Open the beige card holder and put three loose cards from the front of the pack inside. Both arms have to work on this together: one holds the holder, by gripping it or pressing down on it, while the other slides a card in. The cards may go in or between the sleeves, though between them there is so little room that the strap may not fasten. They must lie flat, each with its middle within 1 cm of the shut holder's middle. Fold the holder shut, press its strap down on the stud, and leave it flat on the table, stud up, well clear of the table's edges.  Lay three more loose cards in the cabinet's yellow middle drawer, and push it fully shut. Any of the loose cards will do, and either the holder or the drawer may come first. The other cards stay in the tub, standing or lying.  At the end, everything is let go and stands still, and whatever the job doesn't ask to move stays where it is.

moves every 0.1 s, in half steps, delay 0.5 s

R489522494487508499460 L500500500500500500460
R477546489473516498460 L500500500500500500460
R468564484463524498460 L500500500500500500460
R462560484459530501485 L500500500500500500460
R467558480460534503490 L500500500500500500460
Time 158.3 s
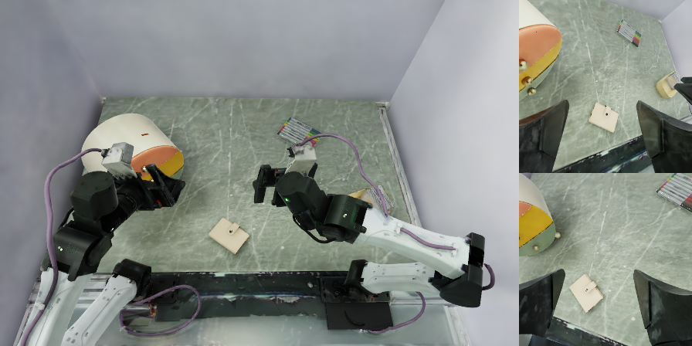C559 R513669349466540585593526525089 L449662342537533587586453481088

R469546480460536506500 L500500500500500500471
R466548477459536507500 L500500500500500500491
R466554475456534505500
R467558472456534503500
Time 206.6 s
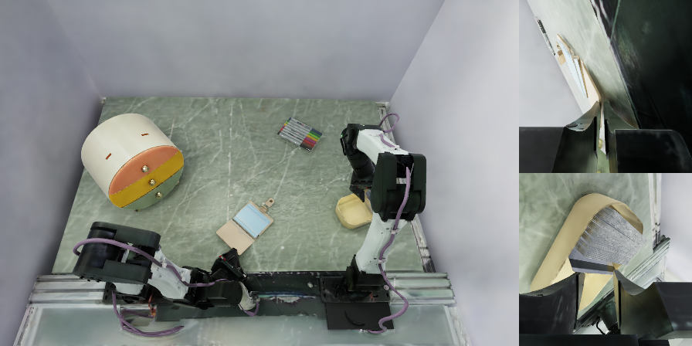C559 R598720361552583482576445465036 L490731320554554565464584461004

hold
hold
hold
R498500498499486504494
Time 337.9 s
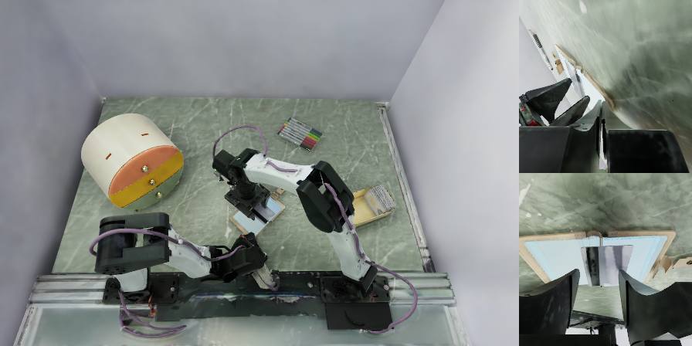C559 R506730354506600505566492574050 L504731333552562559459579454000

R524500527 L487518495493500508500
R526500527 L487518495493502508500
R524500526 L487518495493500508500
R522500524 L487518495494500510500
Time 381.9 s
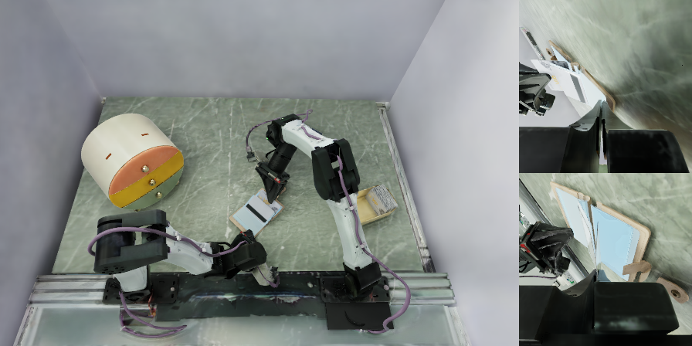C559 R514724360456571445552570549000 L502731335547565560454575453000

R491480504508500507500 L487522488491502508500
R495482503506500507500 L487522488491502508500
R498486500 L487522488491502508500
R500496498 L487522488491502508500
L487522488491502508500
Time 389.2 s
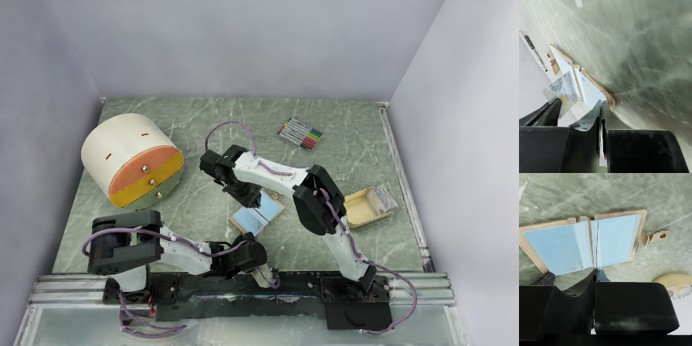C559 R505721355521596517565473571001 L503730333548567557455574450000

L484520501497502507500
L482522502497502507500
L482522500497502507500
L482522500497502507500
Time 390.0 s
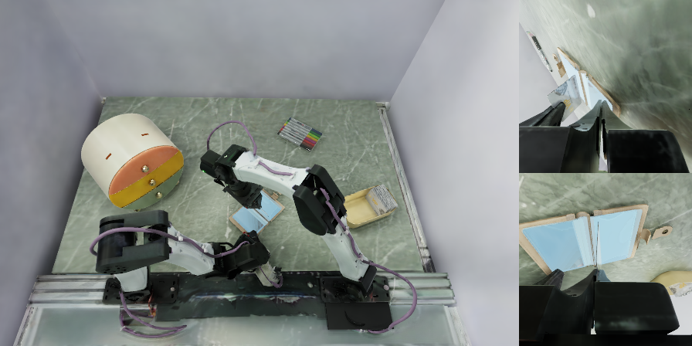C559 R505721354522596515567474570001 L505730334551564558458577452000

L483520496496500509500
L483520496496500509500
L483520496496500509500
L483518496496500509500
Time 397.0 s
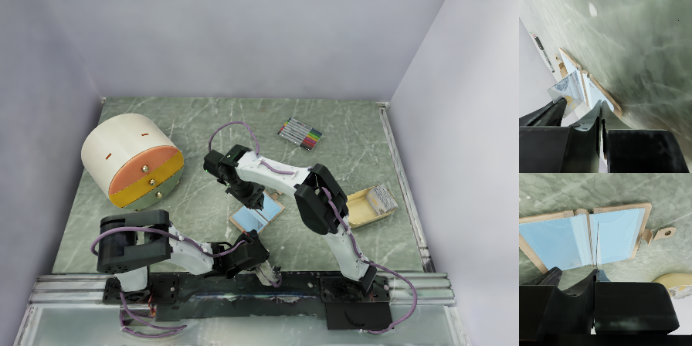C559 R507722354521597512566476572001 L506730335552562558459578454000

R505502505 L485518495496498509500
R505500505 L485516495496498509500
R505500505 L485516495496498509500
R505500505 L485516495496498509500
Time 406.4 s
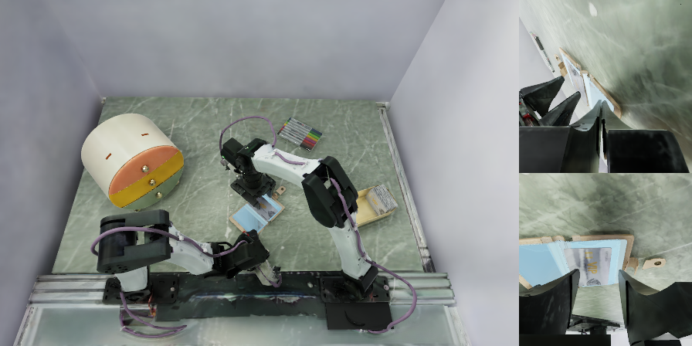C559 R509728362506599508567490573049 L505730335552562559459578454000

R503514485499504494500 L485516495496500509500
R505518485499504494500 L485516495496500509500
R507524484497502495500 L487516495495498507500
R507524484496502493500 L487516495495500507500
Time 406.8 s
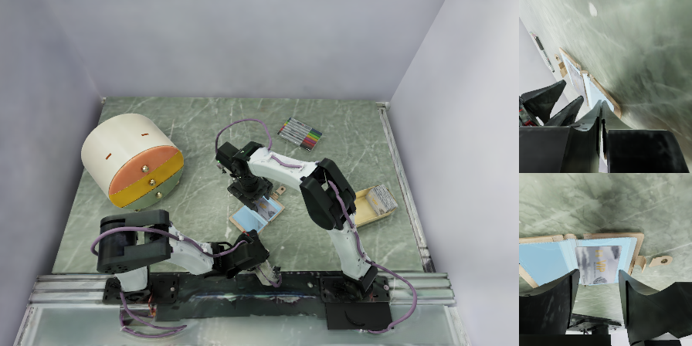C559 R507728360507599510566488574049 L505730335552562559459578454000

R506522482496502493500 L485516495495500507500
R508522482496502493500 L485516495495498507500
R508522482496502493500 L487516495496500509500
R508522482496502493500 L485516495496500509500
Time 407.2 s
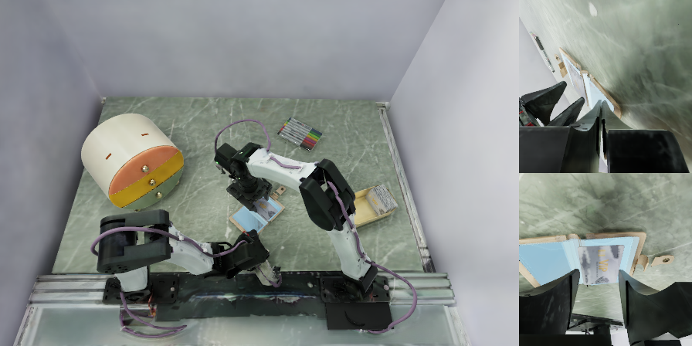C559 R507728359508599511567487574049 L505730335552562559459578454000

R508522482494502493500 L485516495495500507500
R508522482494500493500 L485516495495500507500
R509518484495500495500 L485516495495498507500
R506508490 L487516495496500509500
L487516495495500507500
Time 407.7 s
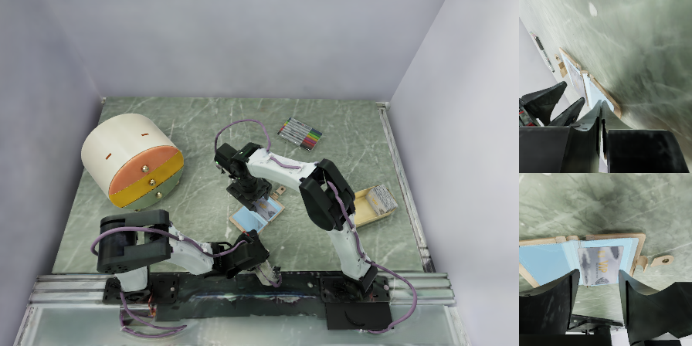C559 R507728360508599511567487573049 L505730335552562559459578454000

R498496502 L485516495495500507500
R498496502 L487516495496500509500
R498496502 L487516495496500509500
R498496502 L485516495495500507500
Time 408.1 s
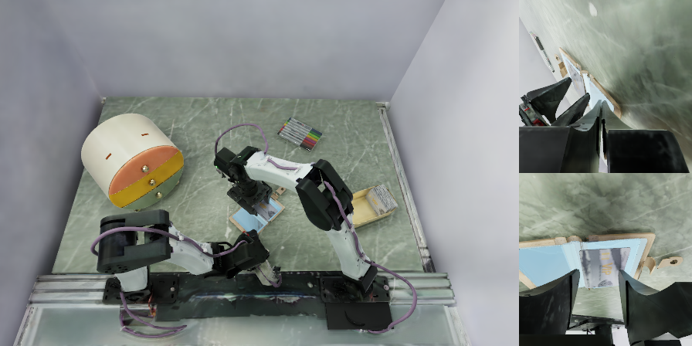C559 R508731357511599509567486573049 L505730335552562559459578454000

R498496502 L487516495495500507500
R498496502 L487516495496500509500
R498496502 L485516495496500509500
R498496502 L487516495495500507500
R498496502 L487516495495500507500
R501496506 L485516495496500509500
R504494509502500500500 L487516495495500507500
R506494511 L487516495495500507500
R509494514 L487516495495500507500
R512492518 L487516495495500507500
R514492519 L487516495495500507500
R515492521 L487516495495498507500
R514492519 L485516495496498509500
R510492516 L487516495495500507500
R507492513 L487516495495500507500
R504492509 L487516495496500509500
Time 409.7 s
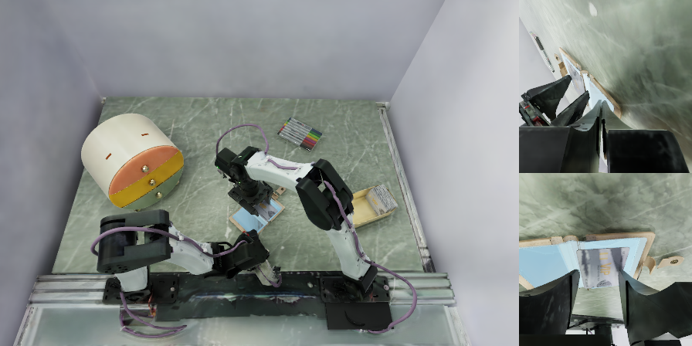C559 R509731358511599508567486573049 L505730335552562559459578454000

R504492509 L487516495495500507500
R504492509 L485516495495500507500
R502492510 L487516495495500507500
R502492508 L485518495496500509500
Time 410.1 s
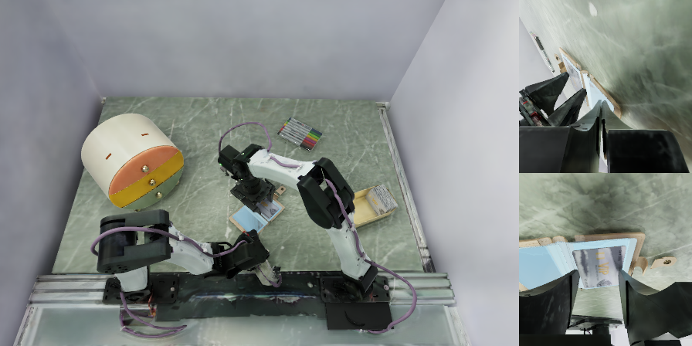C559 R510731359511599508567486573049 L505730335552562559459578454000

R502492508 L487516495496500509500
R501492506 L487516495495500507500
R501492506 L487516495495500507500
R501492506 L487516495495500507500
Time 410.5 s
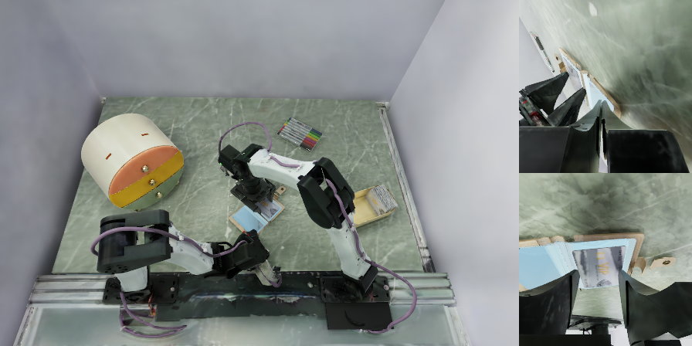C559 R511731359511599508567486573049 L505730335552562559459578454000

R501492506 L487516495495500507500
R501492506 L487516495495500507500
R501492506 L485516495495498507500
R501492506 L485516495496500509500
R499494506 L487516495495500507500
R499494504 L487518495496500509500
R501494504 L487516495495498507500
R501496504 L487516495495500507500
R501496504 L487516495495500507500
R501496506 L487516495495500507500
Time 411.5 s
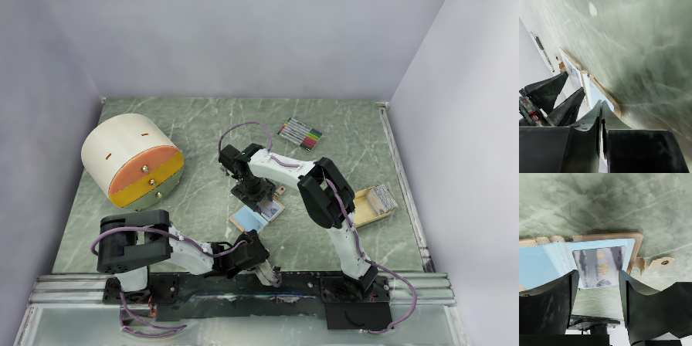C559 R511731360511599508566486574050 L505730335552562559459578454000

R501498504 L485518495496500509500
R501498504 L487518495496500509500
R501500504 L487516495496500509500
R501500504 L486516493496500509500
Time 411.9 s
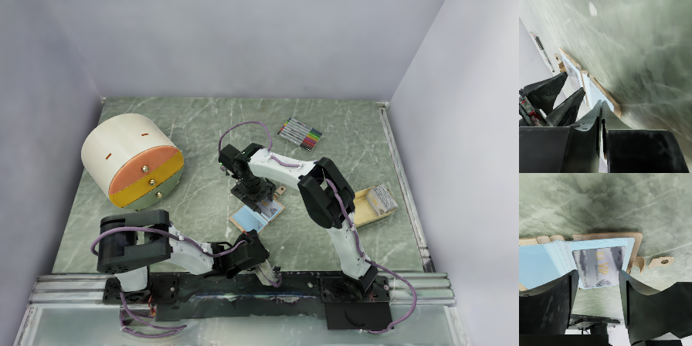C559 R511730360511599508566486574050 L505730335552562559459578454000

L487516495496500509500
L487518495496500509500
R501500504 L487516495496500509500
L486518493496500509500
L486516493496500509500
L486516493496500509500
R501500504502500500511 L487500495496500509500
R501500504502500500511 L489482496496500509500
R498484502502500500508 L489476498485500517500
R492472493 L492472500476500523500
R493474477483500514500 L500472502467500528500
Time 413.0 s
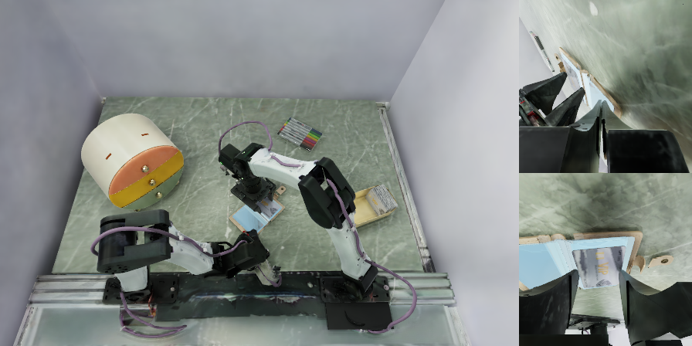C559 R511730360511599508566486574051 L505730335552562559459578454000

R500482463468502523500 L502474502464498530500
R511496455453506531500 L506474499460498531500
R511506448446508536500 L510476498459500529500
R505516438441506541500 L512476499461500529500
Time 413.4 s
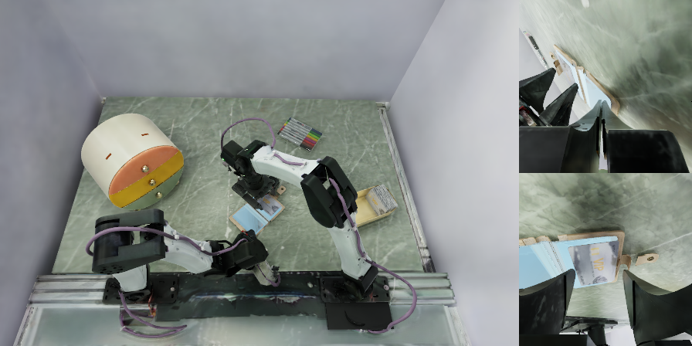C559 R512728364512598514567482572061 L503730335548568556454574451000

R499520431438504544500 L512474499463502526500
R494520426436502546500 L512474499463502528500
R492516426437502548500 L512474499461502529500
R490514424437502548500 L514474499475504518500
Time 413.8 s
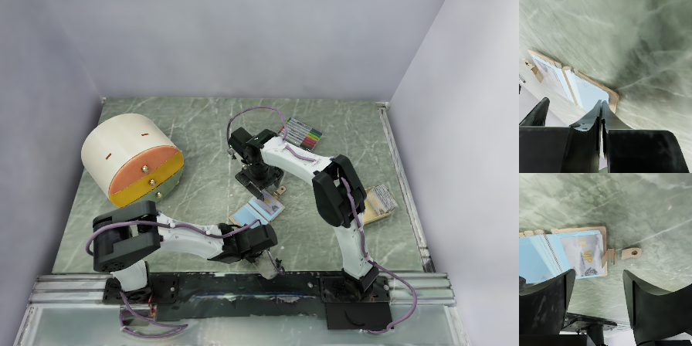C559 R514722368503599512571490569061 L502730335532586541442551437000

R489512422435502551500 L514474499487506507500
R482520424442502545500 L514472499499508496500
R475532423447500538500 L521472504503508493500
R469534423453498529500 L530472508506506489500
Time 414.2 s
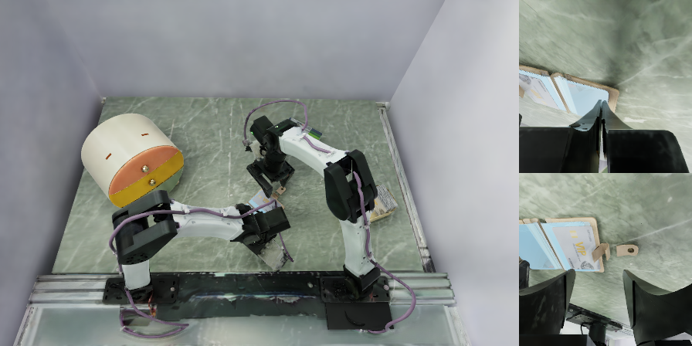C559 R519721369486599497575513565061 L501730336514597521437525427000

R466538430460496521500 L536470517509506486500
R467542433463496516500 L539470518511506485500
R468546435464496514500 L537472519511504485500
R470552437466496511500 L532476516510502488500
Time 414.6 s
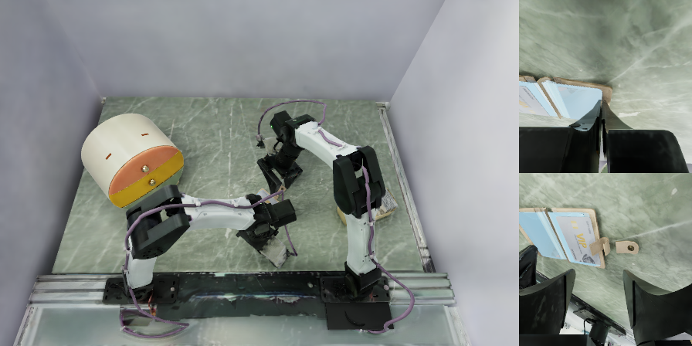C559 R522721369468594485573534558061 L499731334504599510436510424000

R470554439466498511500 L521482510508502490500
R471550441468498511500 L513486505505502493500
R471544441468498511500 L507490503
R469538441468498511500 L502490502
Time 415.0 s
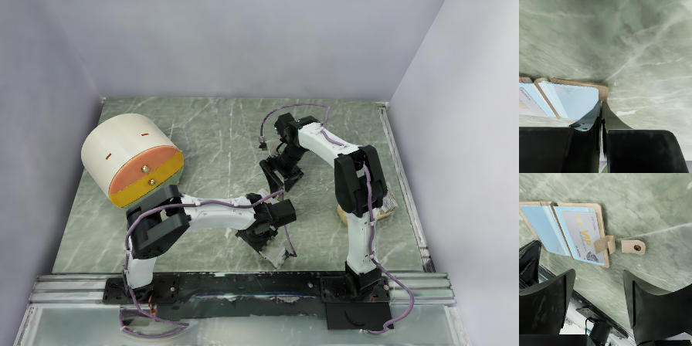C559 R522721367463591480571541557061 L500730334504600509435509425000

R471536441468498511500 L500494500
R471536441468498511500
R471536441468498511500
R474530444470498511500
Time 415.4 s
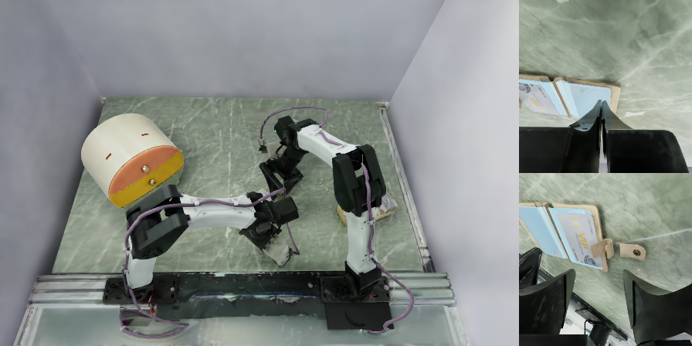C559 R522724366463591480571542557061 L503728335508599510434513426000

R475514458478500511500
R500500500500500500500 L500500500
hold
hold
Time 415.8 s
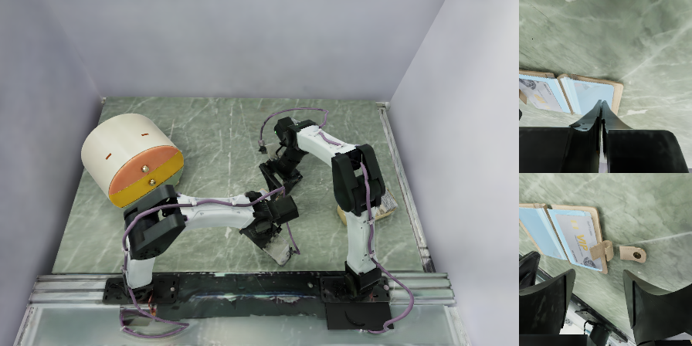C559 R522726365463590477571543556061 L503727336510599512434515426000

hold
R500488500 L500500500500500500540
R500476500 L500500500500500500540
R500464500 L500500500500500500540
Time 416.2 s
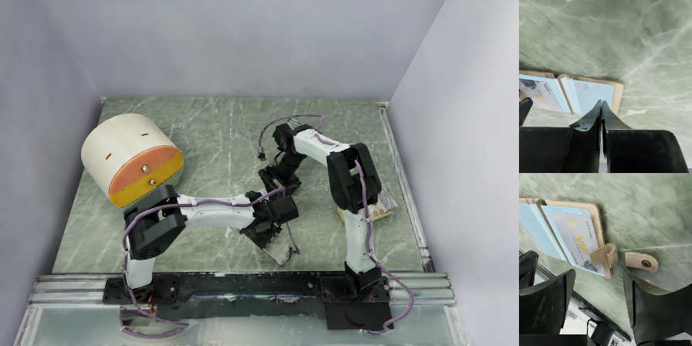C559 R521729362463589472571547553061 L503727336510599512434515426000

R497452503 L500500500500500500518
R487452505505490497500 L498510498500500500514
R475456507511482494500 L498518498500500502506
R468464505512474489500 L496524499
R467478497511470485500 L495530497
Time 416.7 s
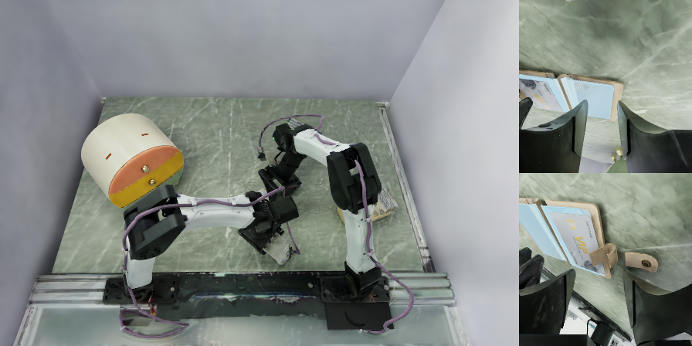C559 R522729362463589472571546553061 L503727336510599512434515426040

R474492495509476484500 L491536496
R481498496509484484500 L489542494
R483498498511492483500 L484540493497498507500
R480496502513496485500 L486536493497498507500
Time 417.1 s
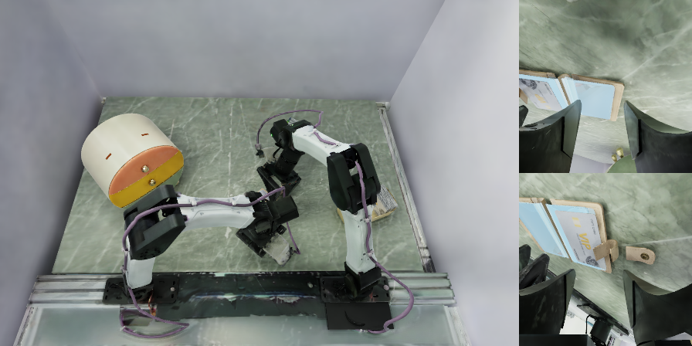C559 R521726363467590473571543556061 L503727336510599512435515426055

R478498505514500487500 L484534493497498507500
R477500507512502489500 L482536492496498509500
R481498508509504494500 L482536492496500509500
R484502510508506498500 L482534492496500509500
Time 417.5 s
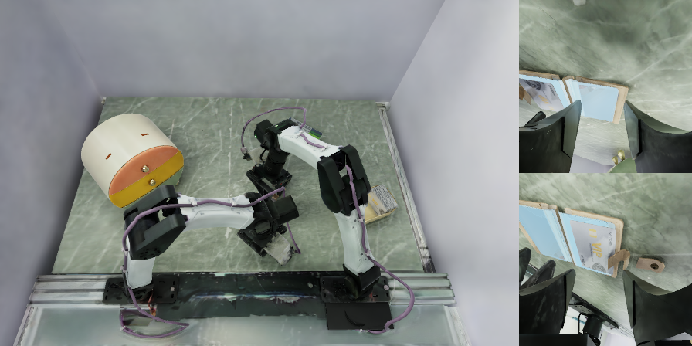C559 R516726363479595476565532569061 L505728336512598513435518426055

R484504510507506503500 L484530491496500509500
R485502507505504503500 L489520494497500505500
R486506503 L493514495
R489510496 L493514495
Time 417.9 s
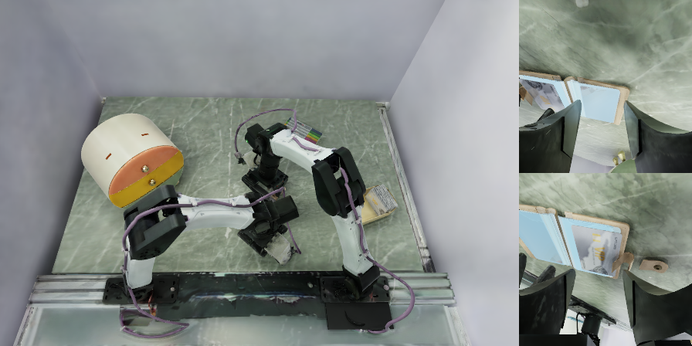C559 R515727362487597480565523573061 L505728337513598513435519426055

R490510494 L493514495
R490510492 L493514495
R492506491 L493514495
R492504491 L493514495
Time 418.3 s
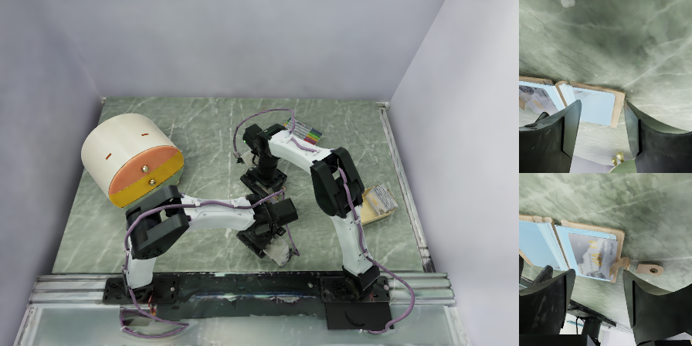C559 R514728364488598484566520573061 L504730336511599513434517426055

R492504491 L493514495
R494504491 L493514495
R494502491 L493514495
R494502493 L493514495
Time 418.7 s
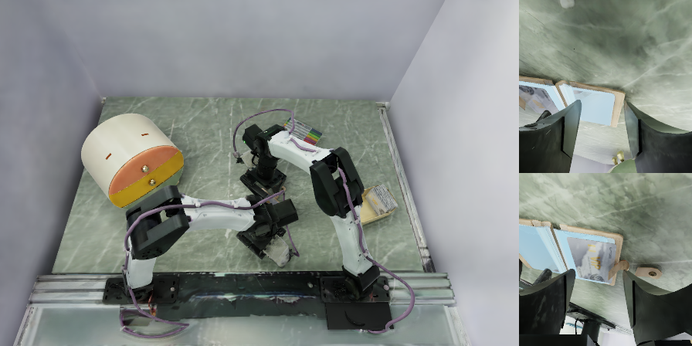C559 R514729364488598485566519573061 L504730336510598514434517427055

R497500495 L493514495
R497500497 L493514495
L493514495
L493514495
L493514495
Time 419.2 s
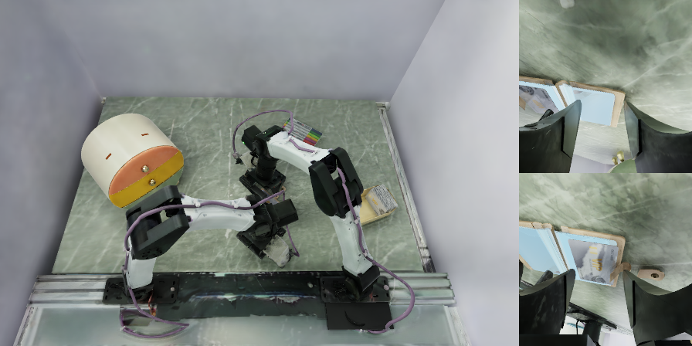C559 R514729364488598484566519572061 L504730336510598514434517427055

L493514495
L493514495
L493514495
R497498497 L493514495
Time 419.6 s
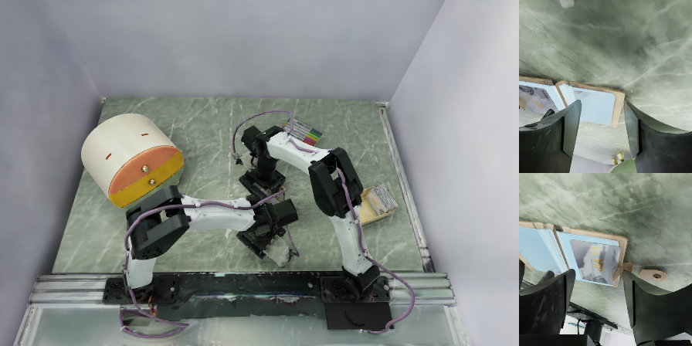C559 R513729363488598484566520572061 L504730336510598514434517427055

R492496493 L493514495
R490496490 L493514495
R487496486 L493514495
R486496485 L493514495
R487496486 L493514495
R490496492 L493514495
R493494497 L493514495
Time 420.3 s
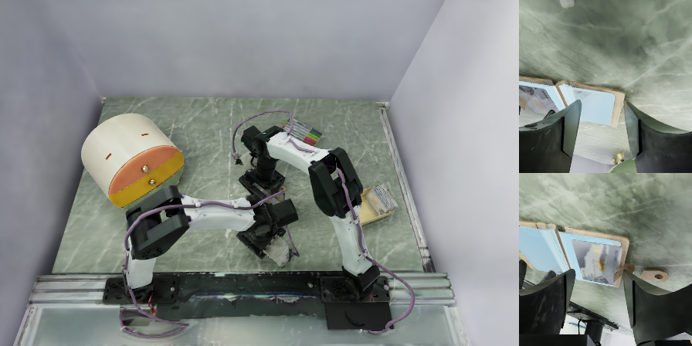C559 R513729363487598483566521572061 L504730336510598514434517427055

R496494499 L493506495
R496492499 L493500495
R496492499 L491494496
R496492499 L491488496
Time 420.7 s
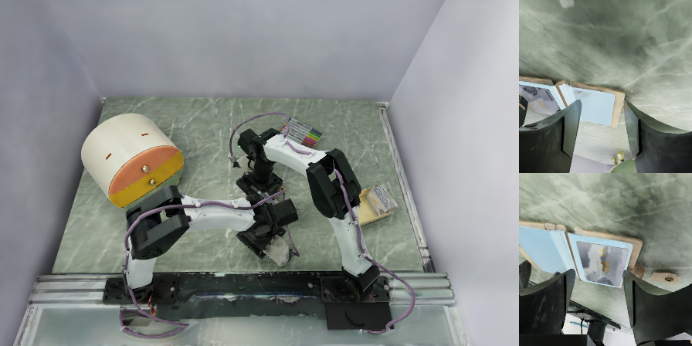C559 R511730360488598483566521572061 L504730336510598514434517427055

R496494499 L484490491
R496492499 L479492490
R496492499 L479492488
R496492499 L477498489
R496494499 L479504488
R496494499 L479510490495498505500
R496494499 L479516488495498507500
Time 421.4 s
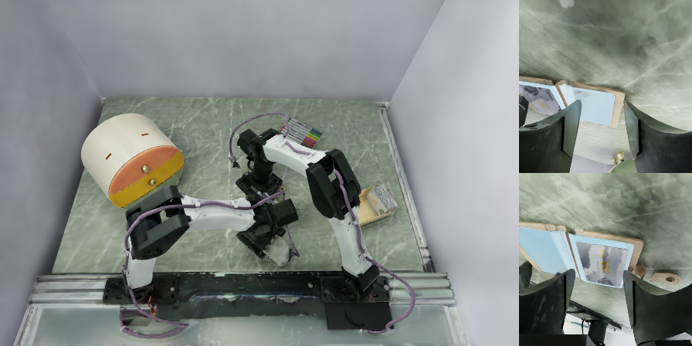C559 R511730360488598483567521572061 L504730336511598514434517427055

R498494498 L479514488495500507500
R498494498 L479514490495500507500
R498494498 L479514488495500507500
R498494498 L479514490493498508500
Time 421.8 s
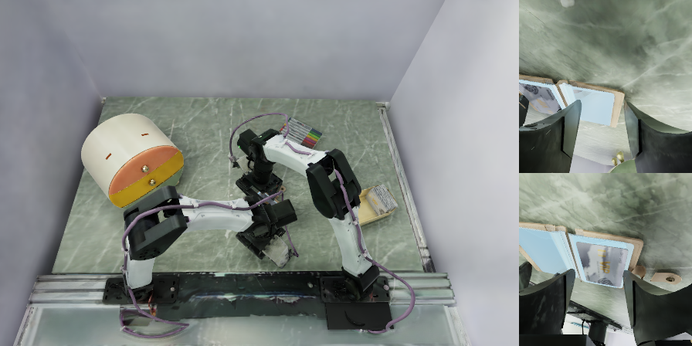C559 R511730360488598483567520572061 L504730336512598514435519427055

R498496498 L477514491493498508500
L479514490493498506500
L479514490493498506500
L479514490493498506500
